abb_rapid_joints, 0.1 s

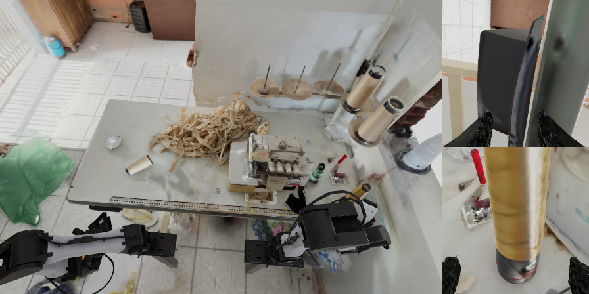R joints -81 90 24 28 -52 -29, 180 -519 63, 85 -36 -40, -41 -91 -5, 81. L joints 112 140 43 -44 70 48, 91 429 -46, 97 11 -20, 19 9 98, 37. Camera -138 -25 926, 53 1 -85, 7 -100 3
T_ROB_R: MoveAbsJ [-80.5,90.3,23.8,27.8,-51.7,-29.1], vmax, fine, tool0;
T_ROB_R: g_MoveTo 80.7;
T_ROB_L: MoveAbsJ [112.5,139.9,43.3,-44.3,69.9,48.5], vmax, fine, tool0;
T_ROB_L: g_MoveTo 36.8;

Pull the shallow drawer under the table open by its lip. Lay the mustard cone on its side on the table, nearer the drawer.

T_ROB_R: MoveAbsJ [-74.4,97.0,24.5,41.3,-44.9,-22.1], vmax, fine, tool0;
T_ROB_R: g_MoveTo 80.3;
T_ROB_L: MoveAbsJ [108.2,135.7,39.1,-28.2,73.8,35.7], vmax, fine, tool0;
T_ROB_L: g_MoveTo 36.0;
